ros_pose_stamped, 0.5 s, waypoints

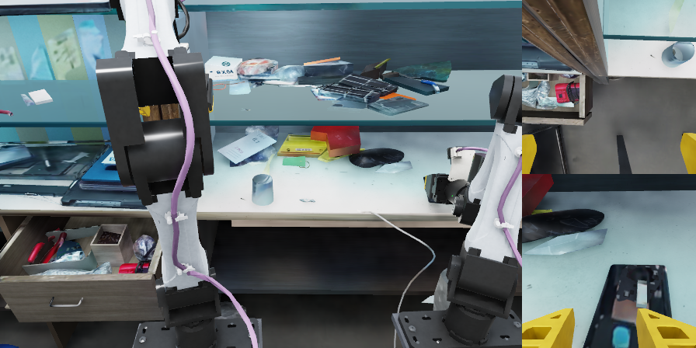R 380 -345 54, 96 -5 -27, -6 -100 -2, 35. L 276 264 297, 47 0 -88, -2 -100 -1, 93. Camera -380 123 540, 86 -2 -51, -4 -100 -1
right_pose: {position: {x: 0.3801, y: -0.3446, z: 0.0543}, orientation: {x: 0.796, y: -0.031, z: 0.604, w: 0.009}}
right_gripper: {position: 0.0348}
left_pose: {position: {x: 0.2760, y: 0.2636, z: 0.2970}, orientation: {x: -0.970, y: 0.011, z: -0.243, w: 0.003}}
left_gripper: {position: 0.0930}

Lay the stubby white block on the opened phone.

right_pose: {position: {x: 0.3752, y: -0.2044, z: 0.0543}, orientation: {x: 0.757, y: 0.219, z: 0.578, w: -0.209}}
right_gripper: {position: 0.0350}
left_pose: {position: {x: 0.2759, y: 0.2635, z: 0.2971}, orientation: {x: -0.970, y: 0.011, z: -0.243, w: 0.003}}
